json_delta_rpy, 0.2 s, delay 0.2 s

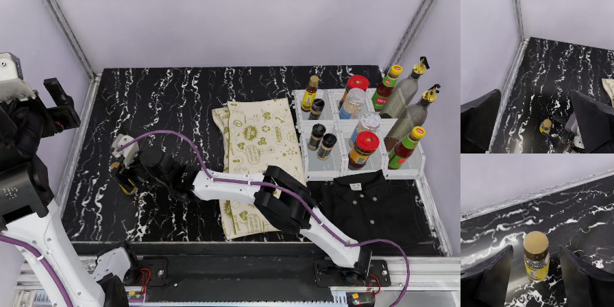R 253 336 148, 36 91 -20, 93 -37 0, 58. L 230 380 462, 96 21 -20, 22 -98 1, 86. Camera -177 6 953, 51 2 -86, 0 -100 -2

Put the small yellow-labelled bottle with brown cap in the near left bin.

{"right": {"position": {"x": 1.3, "y": 2.2, "z": -2.0}, "rotation": {"roll": -0.1, "pitch": 0.2, "yaw": 0.1}, "grip": 0.58}}
